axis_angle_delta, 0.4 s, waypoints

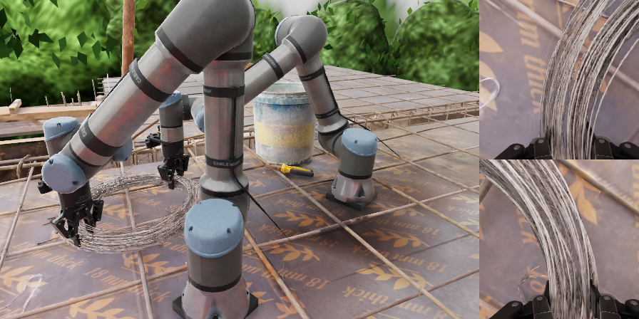R 459 94 66, 1 0 -100, 19 -98 0, 43. L 383 457 64, 0 0 -100, 19 -98 0, 38. Camera -420 734 600, 62 -69 -38, -74 -67 0

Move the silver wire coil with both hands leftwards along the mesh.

right position: -0.3 1.0 -3.5; rotation: -0.89 0.03 0.46 0.2; gripper: 0.2
left position: -0.2 0.9 -3.4; rotation: -0.05 -0.31 0.95 0.4; gripper: 0.0
